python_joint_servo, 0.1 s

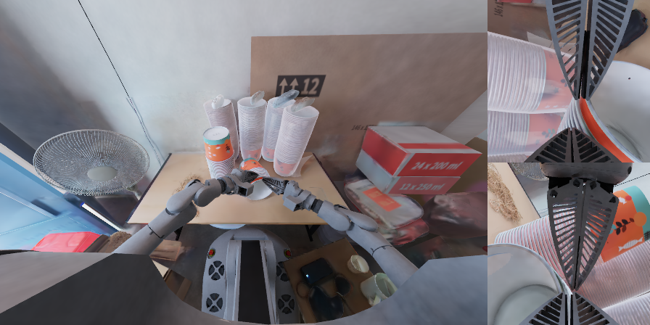R joints -83 -28 -2 -84 -53 51 0, 353 -76 174, 64 76 -9, 33 -17 93, 3. L joints 77 34 26 -118 54 -2 -30, 379 -29 181, 65 -62 -44, -43 17 -89, 0. Base. Camera -110 22 708, 74 2 -67, 1 -100 -1
right.servo_j([-1.451, -0.488, -0.042, -1.458, -0.920, 0.895, -0.006])
right.gripper.move(0.003)
left.servo_j([1.348, 0.599, 0.458, -2.055, 0.943, -0.041, -0.527])
left.gripper.move(0.000)
base.move(0.000, 0.000, 0.000)

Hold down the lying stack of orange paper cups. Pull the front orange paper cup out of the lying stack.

right.servo_j([-1.468, -0.492, -0.035, -1.467, -0.915, 0.897, -0.010])
right.gripper.move(0.000)
left.servo_j([1.346, 0.599, 0.460, -2.052, 0.942, -0.040, -0.533])
